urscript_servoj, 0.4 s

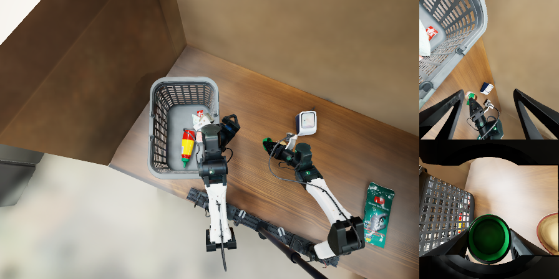R joints 38 113 73 1 -25 43, 370 134 135, 29 77 -56, 26 -63 -73, 68. L joints 29 70 85 -55 25 -58, 320 348 369, 81 -3 -58, 56 -25 79, 82. Camera 92 328 1199, 17 7 -98, 41 -91 0
servoj([0.6693, 1.9701, 1.2699, 0.0258, -0.4415, 0.7589]) # right
rq_move(85) # right
servoj([0.5130, 1.2294, 1.4818, -0.9623, 0.4303, -1.0078]) # left
rq_move(52) # left

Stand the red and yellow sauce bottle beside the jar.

servoj([0.7433, 2.0126, 1.3360, -0.0479, -0.2521, 0.6301]) # right
rq_move(187) # right
servoj([0.5793, 1.3182, 1.6369, -1.1443, 0.3027, -1.2473]) # left
